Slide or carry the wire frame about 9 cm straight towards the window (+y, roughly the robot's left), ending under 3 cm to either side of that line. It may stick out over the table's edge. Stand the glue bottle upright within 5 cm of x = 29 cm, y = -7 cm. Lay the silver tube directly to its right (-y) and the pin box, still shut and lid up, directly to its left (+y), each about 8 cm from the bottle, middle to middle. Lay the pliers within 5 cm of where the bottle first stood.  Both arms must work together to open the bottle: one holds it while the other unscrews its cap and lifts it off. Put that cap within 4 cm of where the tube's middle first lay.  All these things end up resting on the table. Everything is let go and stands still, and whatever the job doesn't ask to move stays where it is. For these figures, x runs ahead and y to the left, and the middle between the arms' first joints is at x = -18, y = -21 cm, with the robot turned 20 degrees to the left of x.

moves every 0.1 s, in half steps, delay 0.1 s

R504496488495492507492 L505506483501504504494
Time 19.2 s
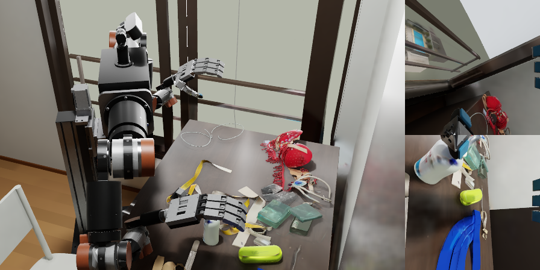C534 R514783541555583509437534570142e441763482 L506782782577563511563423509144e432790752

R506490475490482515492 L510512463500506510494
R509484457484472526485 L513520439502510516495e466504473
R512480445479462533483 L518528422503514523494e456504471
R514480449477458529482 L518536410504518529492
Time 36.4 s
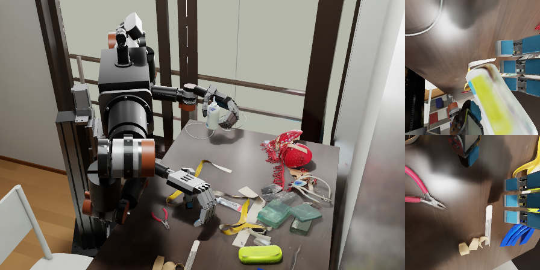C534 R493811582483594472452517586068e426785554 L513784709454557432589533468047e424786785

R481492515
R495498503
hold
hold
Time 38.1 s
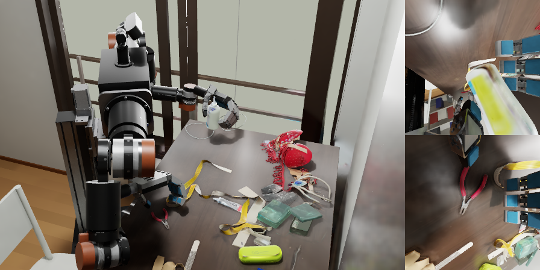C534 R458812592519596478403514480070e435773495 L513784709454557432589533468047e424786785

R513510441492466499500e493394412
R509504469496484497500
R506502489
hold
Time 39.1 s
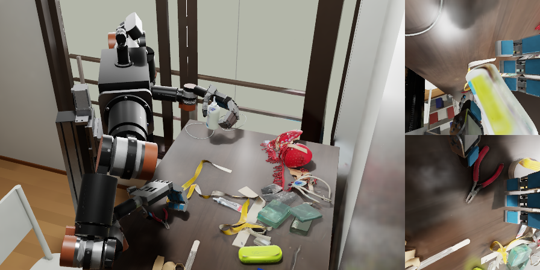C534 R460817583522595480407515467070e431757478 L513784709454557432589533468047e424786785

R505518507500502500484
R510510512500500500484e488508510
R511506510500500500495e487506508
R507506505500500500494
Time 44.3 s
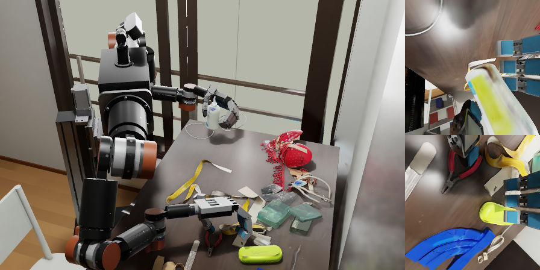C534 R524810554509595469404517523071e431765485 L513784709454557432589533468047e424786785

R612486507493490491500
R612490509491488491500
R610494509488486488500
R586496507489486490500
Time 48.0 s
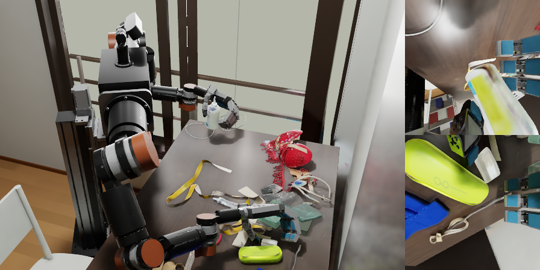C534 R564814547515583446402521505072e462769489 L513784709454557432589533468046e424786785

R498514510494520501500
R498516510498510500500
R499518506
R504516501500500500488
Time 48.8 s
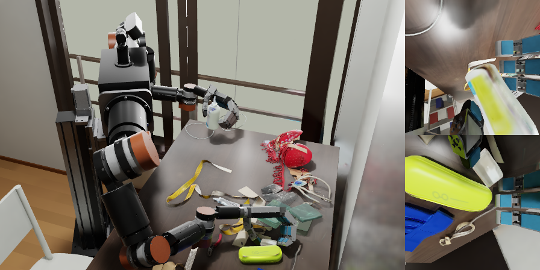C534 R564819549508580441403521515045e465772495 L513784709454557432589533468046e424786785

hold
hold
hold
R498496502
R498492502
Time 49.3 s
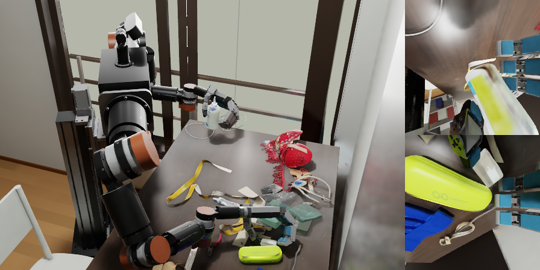C534 R564819549508580441403521515045e465772495 L513784709454557432589533468046e424786785

R498482502
R495472503
R495462505
R495454505
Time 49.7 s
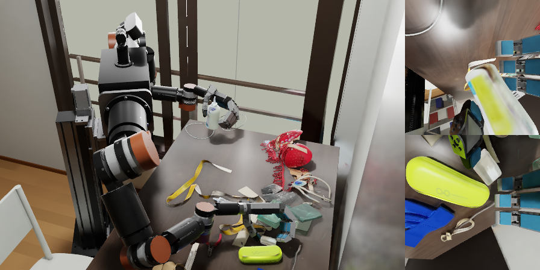C534 R564814549508580441403521515043e466771494 L513784709454557432589533468046e424786785

R495460505
R495470505
R498484502
R500496500
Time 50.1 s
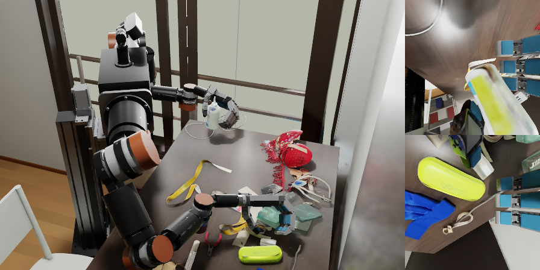C534 R563807550508580441403521515043e468770493 L513784709454557432589533468046e424786785

hold
hold
R502514498504500503514
R503526496507502505514
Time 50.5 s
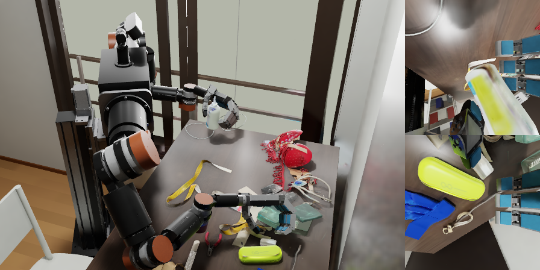C534 R563807550508581442403520515046e468770493 L513784709454557432589533468046e424786785

R503538494507504505518
R503548496508502503514
R500540498504502503506
R500530498
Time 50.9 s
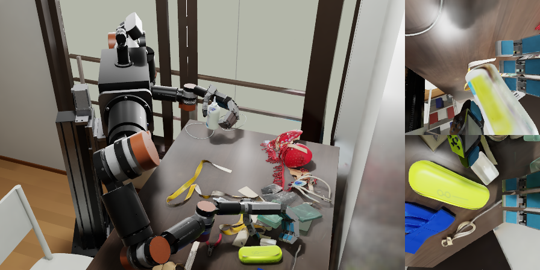C534 R563815550504584447403516518066e466771494 L513784709454557432589533468046e424786785

R500514500
hold
hold
hold
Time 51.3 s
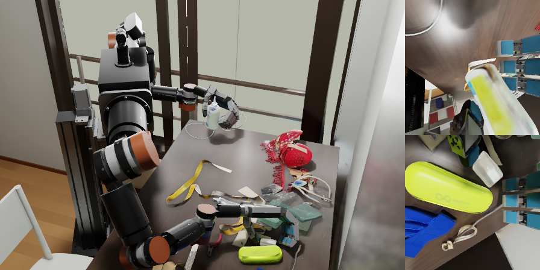C534 R563818550504584447403516518066e465772495 L513784709454557432589533468046e424786785

R502506500500500498494
R504510501500500498494
R504510501500500500491
R504508501500500500494
R502504500500500500489
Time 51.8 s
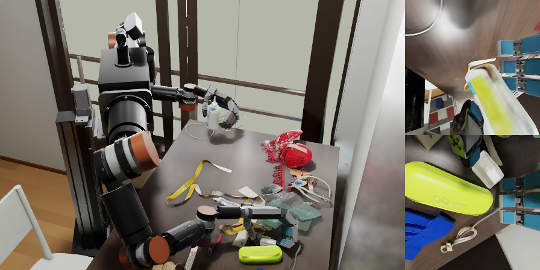C534 R564820550504584447403517518054e465773496 L513784709454557432589533468046e424786785

R502502500500500500487
hold
hold
hold
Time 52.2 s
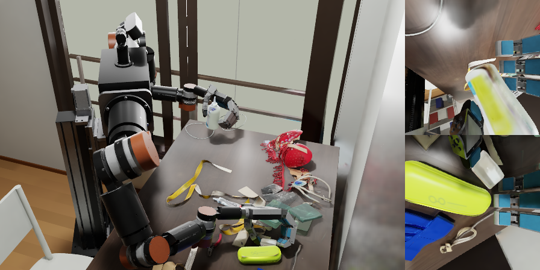C534 R564820550505584447403517518042e465773496 L513784709454557432589533468046e424786785

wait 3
R500496500
R500490502
R500480502
R502472502
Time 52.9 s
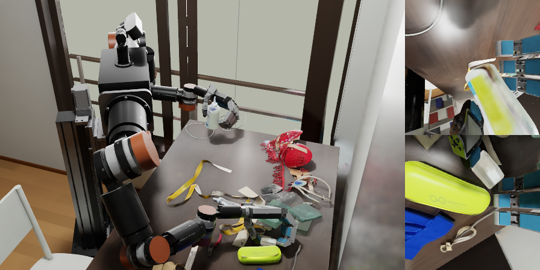C534 R564819550504584447403517518042e465773496 L513784709454557432589533468046e424786785

R501460506
R501452508
R498458510
R498464510
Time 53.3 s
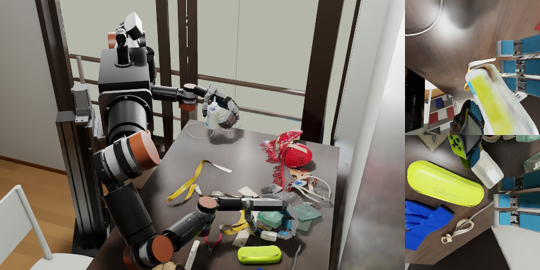C534 R564810551504584446403517518042e468771495 L513784709454557432589533468046e424786785

R499482504
hold
hold
hold
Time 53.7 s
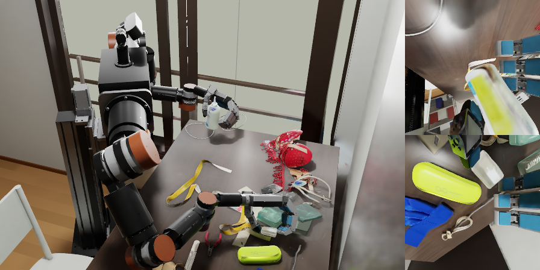C534 R564807552504584447403517518042e469770495 L513784709454557432589533468047e424786785

R502498527505496495500
R506496554510492489500
R507494584513488484500
R510492609517486480500
R511492617519484479500
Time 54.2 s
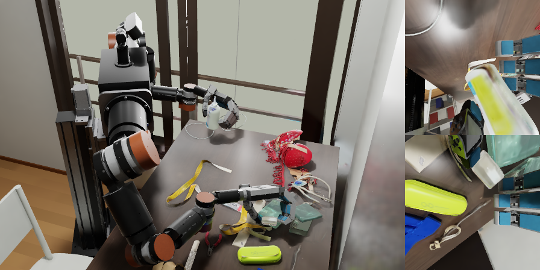C534 R566805567517588455404525513043e469775501 L513784709454557432589533468047e424786785

R510492619518484476500
R506494618515482484500
R502494618512476490500e551492536
R494498618506466501500e563478524
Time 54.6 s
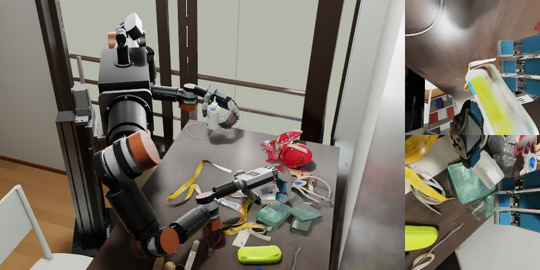C534 R567804594534590472407537504043e473778512 L513784709454557432589533468047e424786785

R486502617500460510500
R484500617500458514500
R482500617498456516500
R483502615493462509500
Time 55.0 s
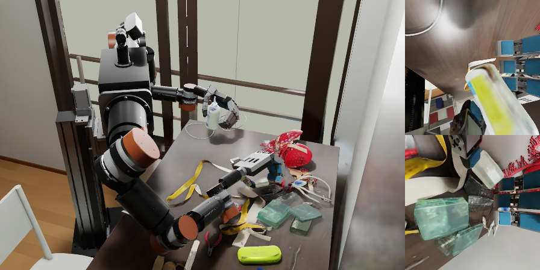C534 R563805621532594486407527475043e489771519 L513784709454557432589533468047e424786785

R483504613486468500500
R478506616483472495500
R474510617479476491500
R472510621477478490500
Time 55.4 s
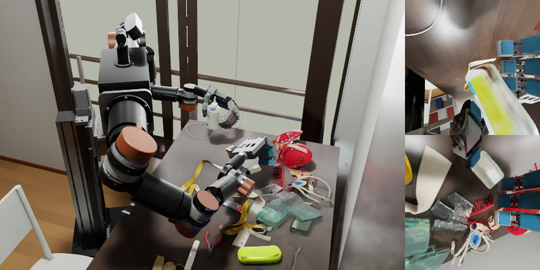C534 R558807647534593483416522451043e504758537 L513784709454557432589533468047e424786785

R470510621477476490500
R473514609481478489500
R479516596482480487500
R486528565487486492500
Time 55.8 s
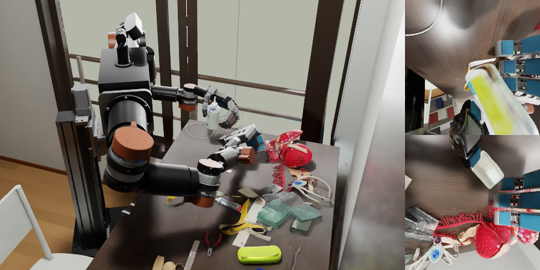C534 R551811671542588475426517435043e508746563 L513784709454557432589533468047e424786785

R497536534493492491500
R496536514497496495500
R495528503
R499512496498500500525
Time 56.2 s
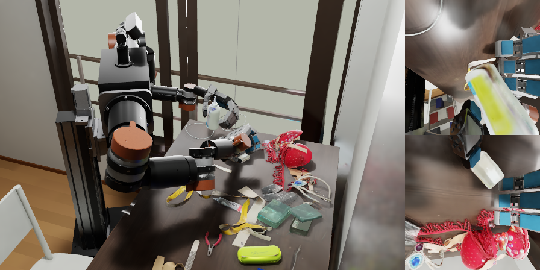C534 R550818678546585474430517431043e502743578 L513784709454557432589533468047e424786785

R499500494498500500525
R499492494500500500518
R497488491502500500512e510508473
R499492496502502500505e505510483
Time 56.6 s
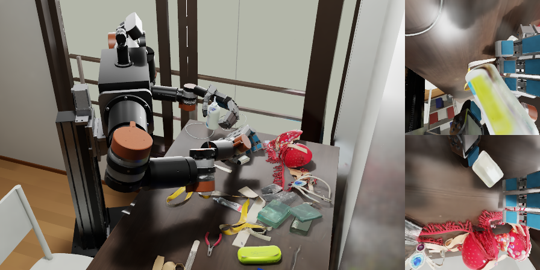C534 R550818677547584473430517430068e502743577 L513784709454557432589533468047e424786785

hold
hold
hold
hold
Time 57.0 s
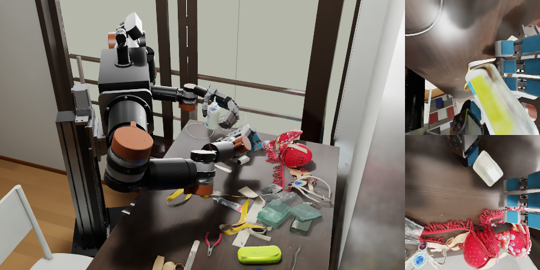C534 R550817677546584474430517431070e503744575 L513784709454557432589533468047e424786785

hold
hold
R499484496500500500505
R499468494498500502505
R493460467495500505500
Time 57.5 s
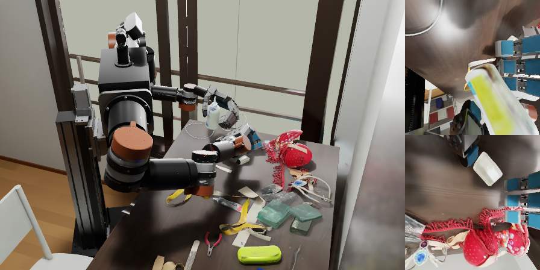C534 R549815676546584473430516431073e505744571 L513784709454557432589533468047e424786785

R487456441493500505500
R481464412491504509507
R474476391486504510507
R473484387488502512510
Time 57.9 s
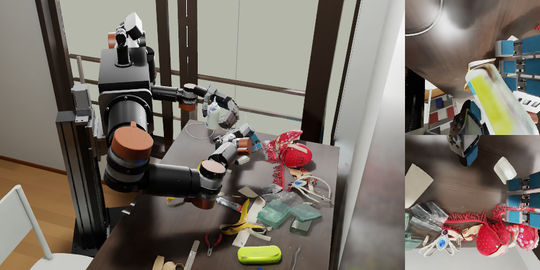C534 R545807660543583465429508430078e510745554 L513784709454557432589533468047e424786785

R475488385488502512508
R482496380490502513510
R486504381494500511508e484512392
R486506379496500512511e468522390
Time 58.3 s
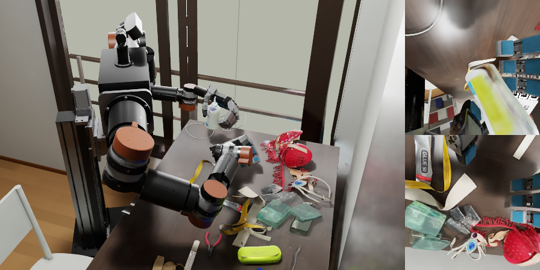C534 R540806635535584458428495430091e510749530 L513784709454557432589533468047e424786785

R478506381500500514509
R471498382502498510500
R463492383505496509500
R456488388507496509500e408528397
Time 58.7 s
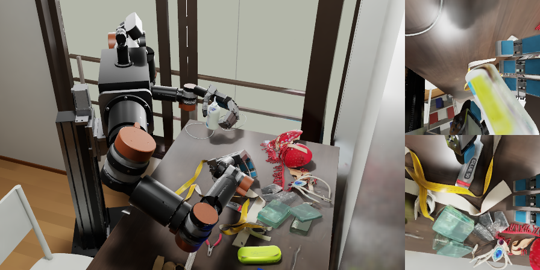C534 R534805609530586460431490428099e500752506 L513784709454557432589533468047e424786785

R452484392509496509500e399526408
R464486418507496507500
R475494440505500505500
R486496470
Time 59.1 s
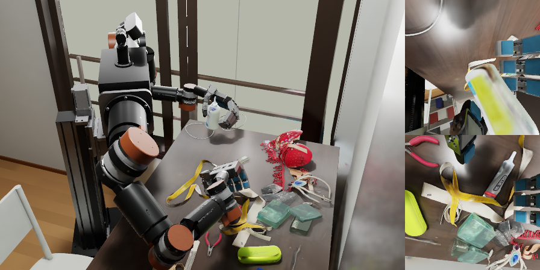C534 R526802588527590465435491425100e483755489 L513784709454557432589533468047e424786785

R495502493
hold
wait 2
R500516500
R500534500
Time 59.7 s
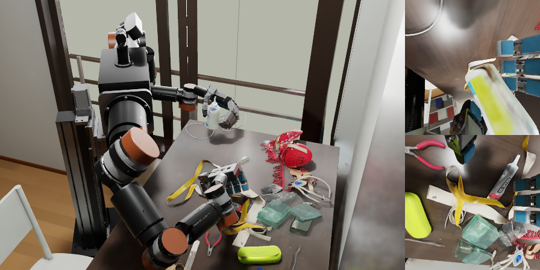C534 R525803586527590466434491425100e479756486 L513784709454557432589533468046e424786785

R498540500
R500540500
R496526501
R492514501
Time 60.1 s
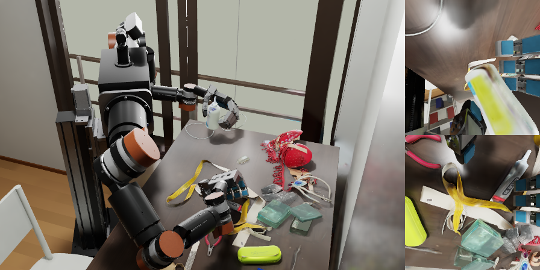C534 R525810586527590466434491425100e476760488 L513784709454557432589533468046e424786785

R487506494
R477500488
R475500478
R475502468
